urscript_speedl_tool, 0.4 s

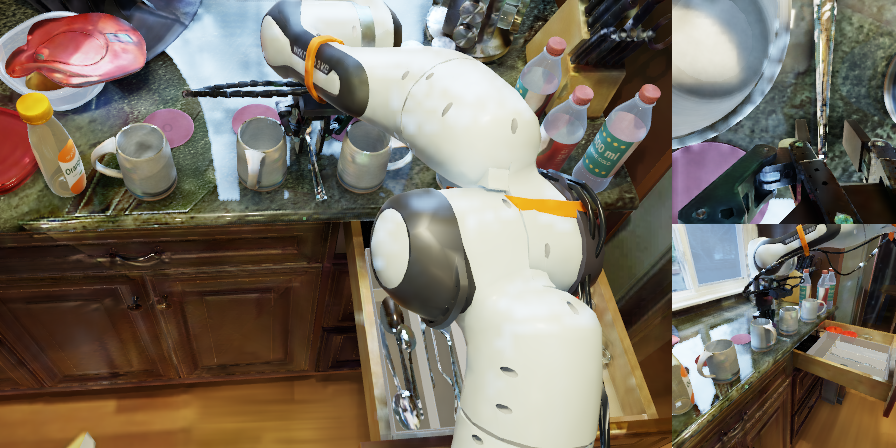R 31 854 707, -10 98 -16, -96 -13 -23, 32. Camera 1091, 8 84 54, 100 -9 0

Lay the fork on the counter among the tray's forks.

speedl(in_tool([-0.001, 0.000, -0.001, 0.00, 0.01, 0.00]), a=5)
rq_move(255)
